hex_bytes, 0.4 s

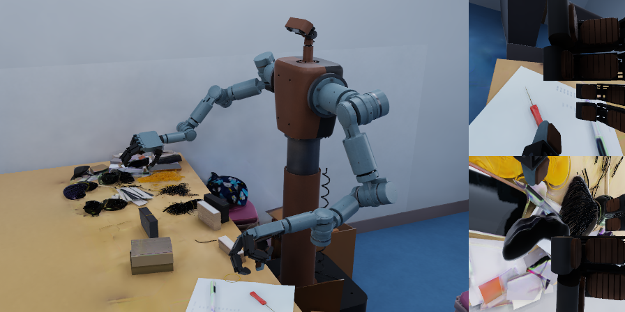R -442 825 2157, -23 95 21, 97 21 15, 100, tips -76 -56 119, -103 -169 115, -80 -182 111, -14 -81 61, 5 -92 53. L 54 801 1226, 20 84 -51, -75 -20 -63, 36, tips -73 78 105, -76 124 112, -53 135 111, -12 83 61, 8 91 52. Camera 893, 0 34 94, 100 0 0

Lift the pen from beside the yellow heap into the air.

83E7A085387A8A07623DE7FE81E80D7DB7C17E87DA7BA7E3800800800800800800800800800800800800BDA800800800800800800800800800800800800800800800
